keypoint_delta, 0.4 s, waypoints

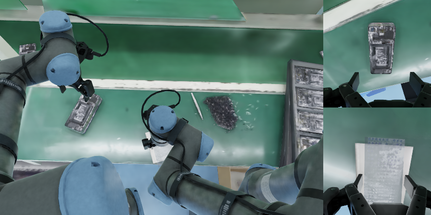R 13 946 214, 1 100 0, 95 -1 30, 75. L -294 806 354, -10 97 -24, 93 0 -36, 88. Camera 958, 1 93 36, 100 -1 0

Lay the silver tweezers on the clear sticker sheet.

R501478502490501496509501502 L500500500
